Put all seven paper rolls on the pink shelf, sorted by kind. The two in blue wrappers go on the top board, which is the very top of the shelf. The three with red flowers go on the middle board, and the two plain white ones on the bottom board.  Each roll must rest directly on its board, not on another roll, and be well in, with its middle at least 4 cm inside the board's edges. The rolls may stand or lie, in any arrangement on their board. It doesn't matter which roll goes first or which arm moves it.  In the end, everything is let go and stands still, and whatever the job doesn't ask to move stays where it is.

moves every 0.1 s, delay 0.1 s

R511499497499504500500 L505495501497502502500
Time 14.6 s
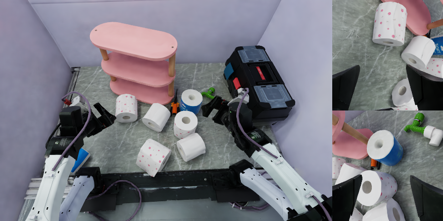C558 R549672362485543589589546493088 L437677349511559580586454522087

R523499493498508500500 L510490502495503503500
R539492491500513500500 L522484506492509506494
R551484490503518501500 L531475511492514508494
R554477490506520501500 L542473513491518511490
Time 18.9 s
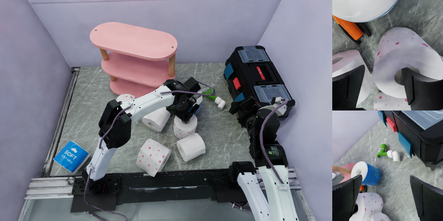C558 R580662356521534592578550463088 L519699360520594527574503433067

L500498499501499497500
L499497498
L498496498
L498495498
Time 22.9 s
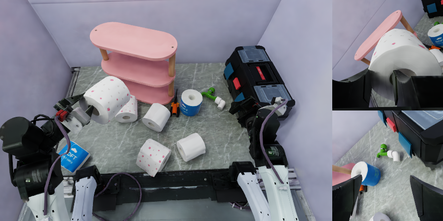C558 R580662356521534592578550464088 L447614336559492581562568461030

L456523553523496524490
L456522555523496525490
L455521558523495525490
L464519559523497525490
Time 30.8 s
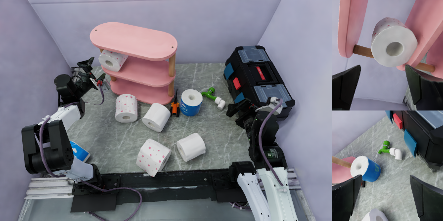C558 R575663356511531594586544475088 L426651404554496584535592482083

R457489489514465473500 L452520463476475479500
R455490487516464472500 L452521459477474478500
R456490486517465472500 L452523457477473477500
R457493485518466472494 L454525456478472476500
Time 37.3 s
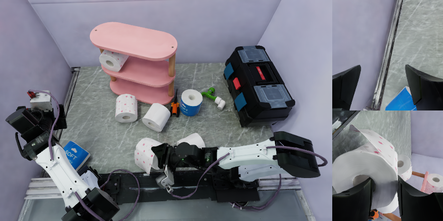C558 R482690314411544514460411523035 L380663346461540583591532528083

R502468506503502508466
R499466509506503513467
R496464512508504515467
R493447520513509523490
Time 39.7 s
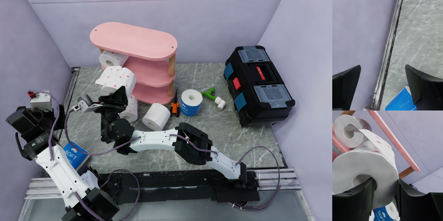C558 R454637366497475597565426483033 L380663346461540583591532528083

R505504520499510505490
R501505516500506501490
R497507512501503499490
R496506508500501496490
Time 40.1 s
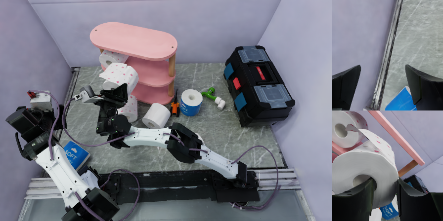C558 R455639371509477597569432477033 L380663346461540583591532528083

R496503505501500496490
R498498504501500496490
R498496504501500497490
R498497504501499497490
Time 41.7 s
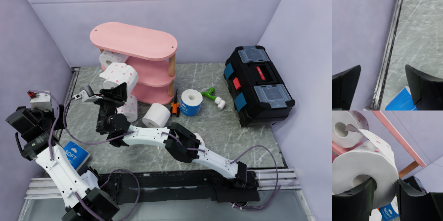C558 R454640373509476597567429476033 L380663346461540583591532528083

R498503504503496499490
R496506509506492499490
R499506516506491498490
R507494522505493503490
R516477530504495508490
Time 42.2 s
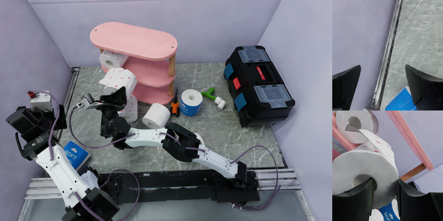C558 R451650375500473596559423478033 L380663346461540583591532528083

R521467535503497511490
R524463539503498513490
R524464541503498513490
R527469549503499511490
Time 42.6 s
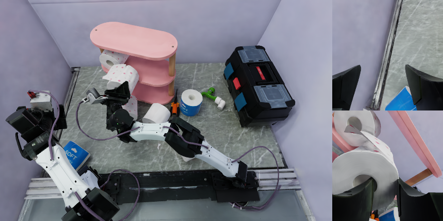C558 R452650384497473596561423480032 L380663346461540583591532528083

R532472557503501510490
R536474559503503509490
R538475557502505509490
R536475550502506509490
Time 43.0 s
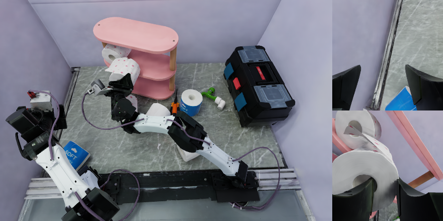C558 R454649395494472596563424482032 L380663346461540583591532528083

R532476543502506509490
R526481533502507509490
R522486526502508508490
R516496520501507507490
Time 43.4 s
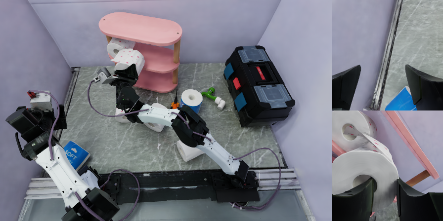C558 R458646405496472596564426480032 L380663346461540583591532528083

R514503516501506506490
R515503514501506505490
R516503513500506505490
R517502513500506505490
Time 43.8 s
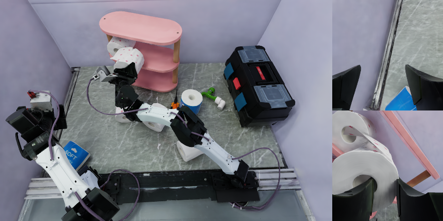C558 R458646407497471596565427479031 L380663346461540583591532528083

R517502512500506505490
R517503512500506505530
R517504512500506505530
R518504511500505504530
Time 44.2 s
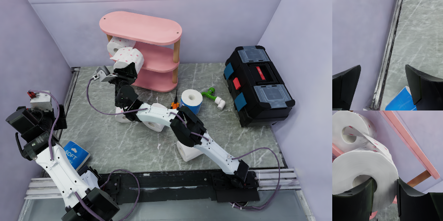C558 R458645407498470595566428479045 L380663346461540583591532528083

R517506510499505503506
R518506502499507502508
R519506494498509502507
R517506486498509501510
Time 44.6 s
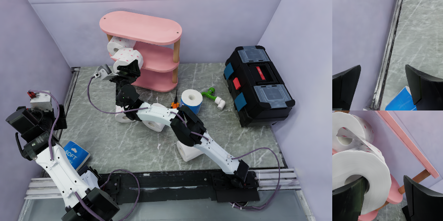C558 R459644408500468595568430477066 L380663346461540583591532528083

R514505479497508501506
R508503471496507500509
R504498464496506501506
R500488463497503502510
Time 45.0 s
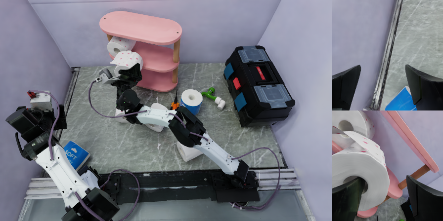C558 R460649405502469595565428476076 L380664346461540583591532528083

R495480463499500505506
R496474469501499506500
R499467475502499508500
R502467479503499508500
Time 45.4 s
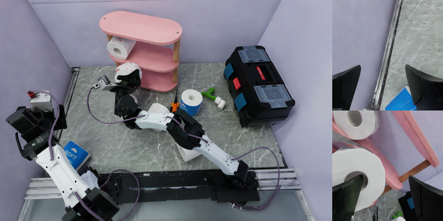C558 R459654400502473596561424477083 L380664346461540583591532528083

R503467480503499508500
R503469482502500508500
R502473482501500506500
R503477486501500505500
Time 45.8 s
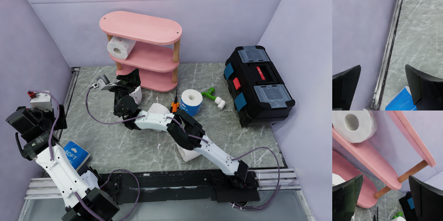C558 R459650399503471596564427476083 L380664346461540583591532528083

R501485488500500504500
R500496493
R500507500
R499512503499501497500
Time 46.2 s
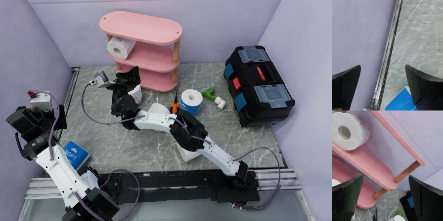C558 R460642394504470595569432475083 L380664346461540583591532528083

R499510504499500497500
R499509504
R499508504
R499506504
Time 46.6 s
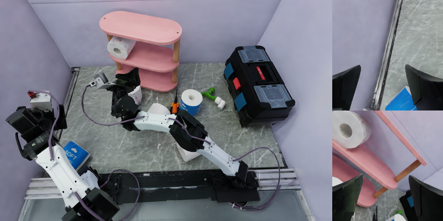C558 R459643394504470595568431476083 L380664346461540583591532528083

R499505503
R499504503
R499504503
R499504503
R498504502
R497504501
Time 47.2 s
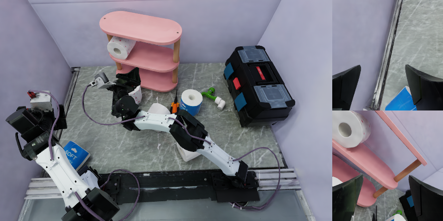C558 R460644394504470595568430475083 L380664346461540583591532528083

R496504500
R496504500
R497504500
R498503500
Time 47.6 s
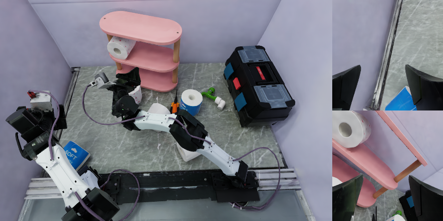C558 R460644395504470595567430476083 L380664346461540583591532528083

hold
hold
hold
R507513500493502498500 L504499505498498493500
R515526501487504495500 L508499510497495487500
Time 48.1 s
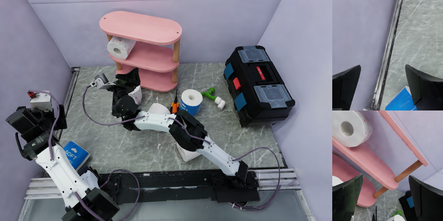C558 R459645395503471596566429476083 L380664346461541583591532528083

R527526499483504491500 L516498523494496481495
R539507495483505493500 L523493534493497479495
R553480490486503498500 L531494543490498478492
R561464487488502502500 L536498547487497478495
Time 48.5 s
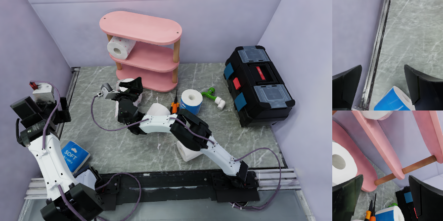C558 R464663395499488599551415490083 L386665354470553579595518524079

R566468482487500502500 L542504548484496479492
R564479480486497501500 L545504547484494482494
R563493477484495500500 L548505546484491485492
R563503475483493499500 L549505545484489488495
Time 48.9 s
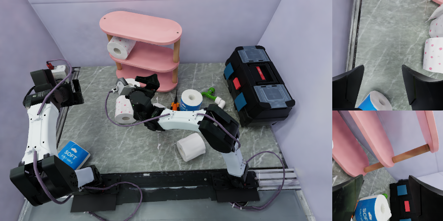C558 R483656390498501600549413502083 L401669371485571569598502519069

R564507472482492501500 L551506545486487492500
R565507469482492503500 L551508544487485494500
R565507466482493505500 L552511540490485498500
R564508464482493507500 L551512538492486500500
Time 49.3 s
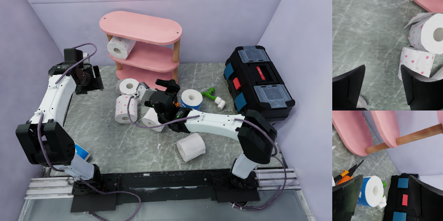C558 R502660382489520597545414523083 L419673388489582557597496523066

R563511462482495508500 L546512534494488502500
R563513461482496508500 L541510532497491504500
R559511461484497509500 L531509527498492504500
R556510462486499509500 L525508523499494505500
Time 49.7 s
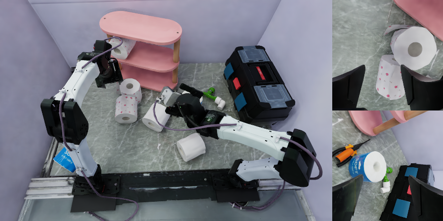C558 R522663372481536591549422540083 L436679400486586550596499529066

R550508466489500509500 L517507518499496504500
R544507470492501508500 L513508514500498503500
R537505476494502507500 L506504507
R532503480496503506500 L502499504
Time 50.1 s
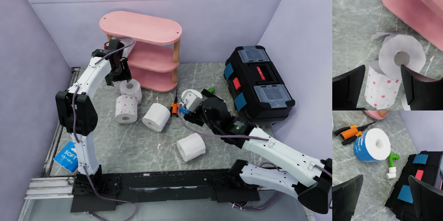C558 R538664362477544587555432549083 L442684406483586547595502530066

R524495488500504506500 L500494504502498502500
R520489493503505505500 L500493504502498502500
R513489498504504504500 L500493504
R508491501504504502500 L500494503
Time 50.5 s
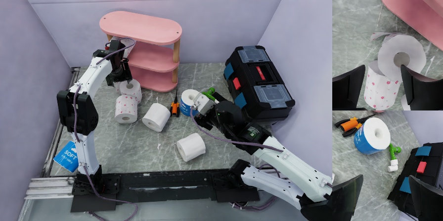C558 R545663358476544586560436549083 L442684406483586547595502530066

R506494502503503501500 L500495502
R504495502503503501500
R504495502503503501500
R504494502503503501500
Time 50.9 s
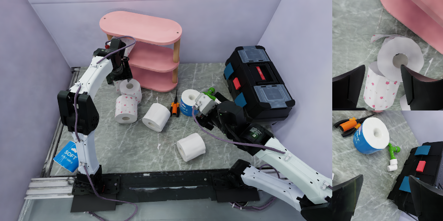C558 R545663357476544587560437549083 L443683407481585548595503531066

R504494502503503501500
R504494503503503501500
R503495502503503501500
R502496502
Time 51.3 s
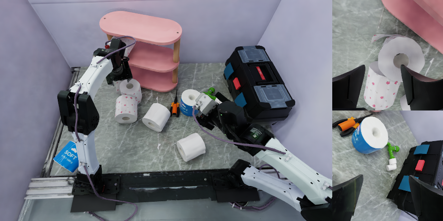C558 R546662357478543587561436547083 L442683407481586548595504531066

R500497502
R499497502
R498498501
R498499500
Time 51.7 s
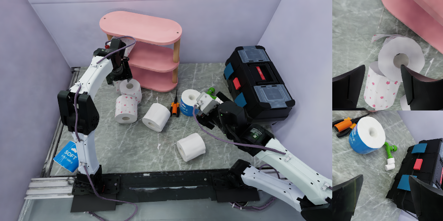C558 R547662358479541589562436545083 L442683407481586548595504531066

hold
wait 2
L503509504502501499500
L504517508504501498500
L504526508504501498500
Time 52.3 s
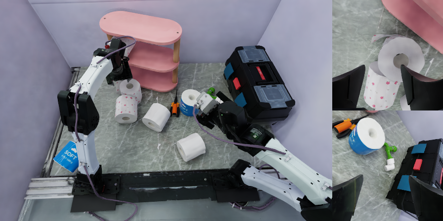C558 R547661358479541589562436544083 L442684407481585549595503531066

L503529505503501498500
L503526504503501498500
L503524503503501498500
L502520500
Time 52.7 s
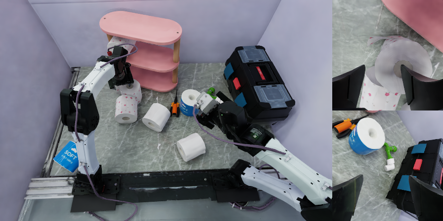C558 R547661358479541589562436544083 L442693407481586548595504531066

L501517498501501499500
L502510499
L502504500
L502504498
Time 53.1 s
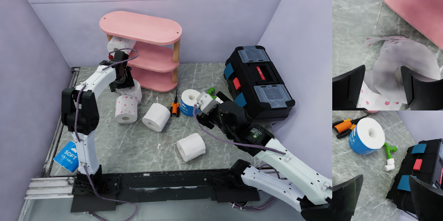C558 R547661358479541589562436544083 L442698407481585548595504531066

L501504498
L501502497
L501501497
L501501497500501499460
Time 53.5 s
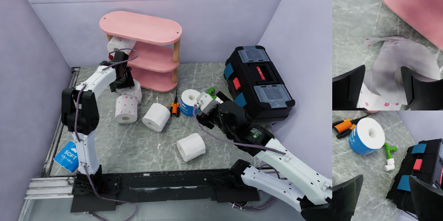C558 R547661358479541589562436544083 L442698408481585549595503532066

L501500497500501499460
L500500496499501500460
L500500495499501499463
L495486497500498500466
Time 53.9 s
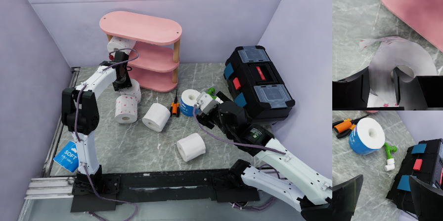C558 R547661358479541589562436544083 L443698408481585549595503531035

L491473498501495501466
L480471500503491502467
L470469504507487504490
L459470507510484504490
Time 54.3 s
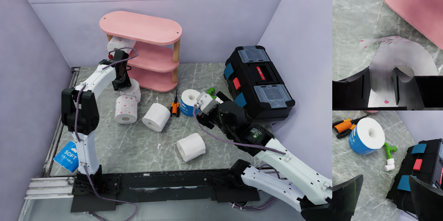C558 R547661358479541589562436544083 L442697407480586547594504533033

L450466508512481505490
L448463506513481505490
L449463505514481505490
L447463504515479506490
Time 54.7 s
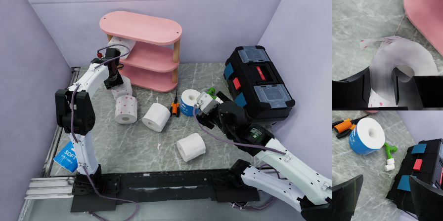C558 R547661358479541589562436544083 L429693408469582548588506547032

L444463505516477507490
L434459502518474508490
L425455499520471508490
L418450492521469508490
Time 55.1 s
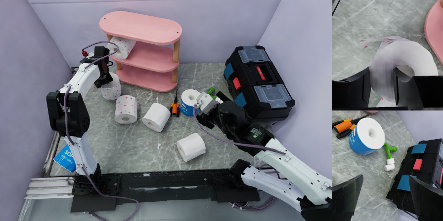C558 R547661358479541589562436544083 L413687408456577547577506563032

L415446489523467508490
L419445485523469506490
L424447482523471504490
L431447479522476501490
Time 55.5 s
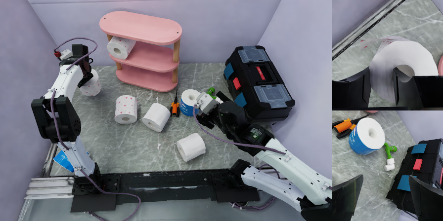C558 R547661358479541589562436544083 L389677403439568542556499583032

L437446477521480498490
L455451477517490493490
L471457478514500489490
L495472468504509485490
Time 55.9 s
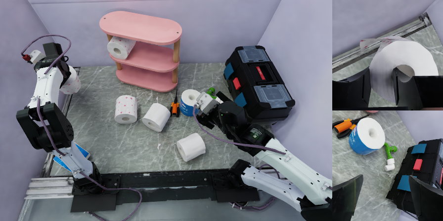C558 R547661358479541589562436544083 L369667395433564538539486591032

L511484457495515484490
L524489449489518488490
L531491445486520492490
L533494468488521499490
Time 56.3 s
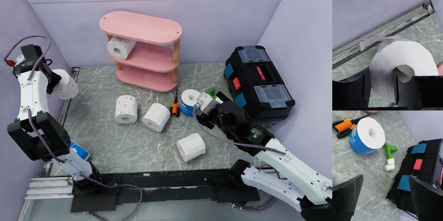C558 R547661358479541589562436544083 L371664383447575540544484588032

L532497491491523504490
L530509515491522505490
L531520527489522504490
L524529528488517502490
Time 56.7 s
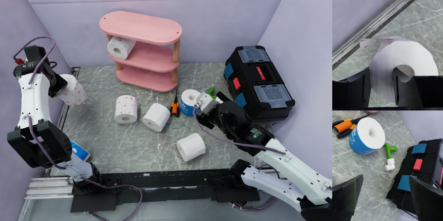C558 R547661358479541589562436544083 L382664378455579542561492579032

L516533526488513501490
L508524520492508500490
L504515516495505500490
L501503512499503500490
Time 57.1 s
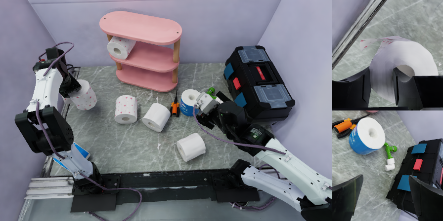C558 R547661358479541589562436544083 L388678383462586535570503571032

L499496510
L499492508502502501490
L499491507503502501490
L499491507502502501490
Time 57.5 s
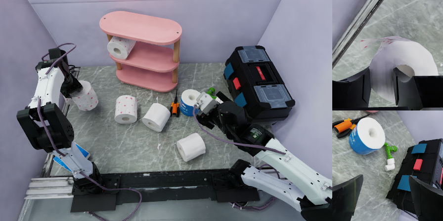C558 R547661358479541589562436544083 L389680384463587533571504570032

L499492507502502501490
L499492506
L500496504
hold
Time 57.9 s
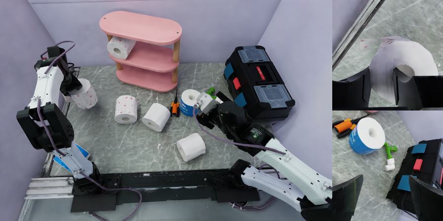C558 R547661358479541589562436544083 L388678386462586535572503570032

hold
hold
hold
hold
